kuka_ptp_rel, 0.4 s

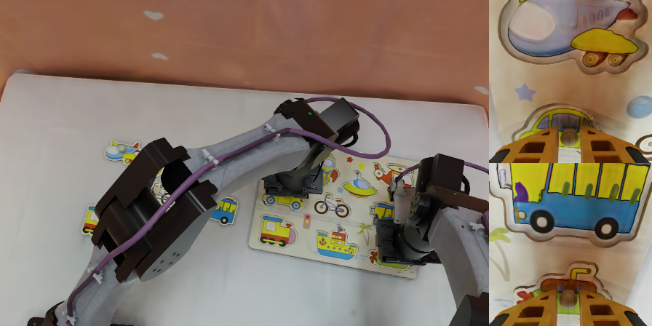R joints -12 82 37 -45 0 -13, 192 -274 23, 0 0 -100, 0 -100 0, 11. L joints -47 130 99 -61 0 -48, 290 -83 23, -1 1 -100, 1 -100 -1, 10. Camera 24 -26 813, 37 3 -93, 8 -100 0

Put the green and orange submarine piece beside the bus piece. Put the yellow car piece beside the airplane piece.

R: PTP_REL {A1 1.82, A2 -4.87, A3 5.95, A4 -10.88, A5 -0.49, A6 1.97}
R: GRIP(0.0)
L: PTP_REL {A1 1.03, A2 -3.93, A3 1.87, A4 -5.77, A5 -0.03, A6 1.02}
L: GRIP(0.0)
